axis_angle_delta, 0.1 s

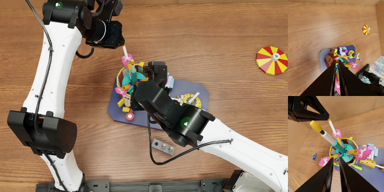R 295 50 226, 69 40 -60, 16 -89 -42, 14. L 422 99 259, 23 -48 -85, -31 -86 40, 7. Camera 30 36 886, 33 -1 -94, -2 -100 0

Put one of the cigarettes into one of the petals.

right gripper: 1.4
left position: 0.1 -0.1 -0.8; rotation: -0.03 -0.77 0.64 0.6; gripper: 0.0
